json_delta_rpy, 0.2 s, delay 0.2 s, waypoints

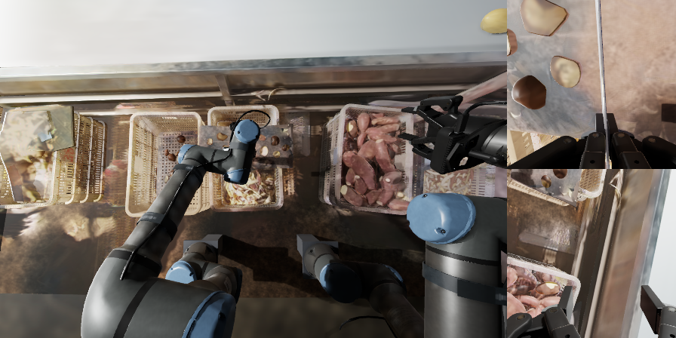R 480 -368 708, 52 26 -82, 79 23 57, 62. L 471 112 338, -5 25 -97, -4 -97 -25, 4. Camera 308 3 1171, 12 3 -99, 0 -100 -3

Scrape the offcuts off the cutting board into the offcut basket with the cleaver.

{"right": {"position": {"x": 0.1, "y": 0.1, "z": 0.3}, "rotation": {"roll": -0.2, "pitch": 0.0, "yaw": 0.3}}, "left": {"position": {"x": -0.6, "y": 0.7, "z": -11.6}, "rotation": {"roll": 0.1, "pitch": 0.7, "yaw": 0.3}, "grip": 0.00}}
